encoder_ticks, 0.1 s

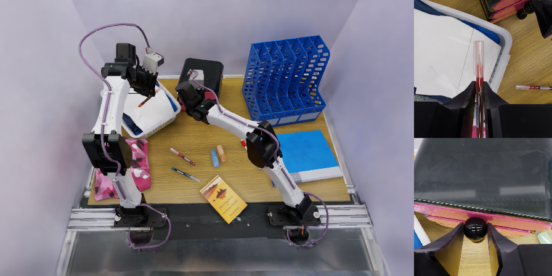R joints 47 138 123 -18 44 24, 501 85 158, 92 -2 -40, -2 -100 0, 30. L joints -1 107 113 -61 20 27, 445 256 251, 53 -35 -77, -56 -83 -1, 9. Camera -170 42 962, 49 0 -87, -1 -100 0
2588,3623,3452,1844,2549,2321,30,2035,3268,3336,1352,2278,2350,9

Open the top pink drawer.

2584,3626,3452,1845,2538,2305,17,2036,3268,3336,1352,2279,2350,2
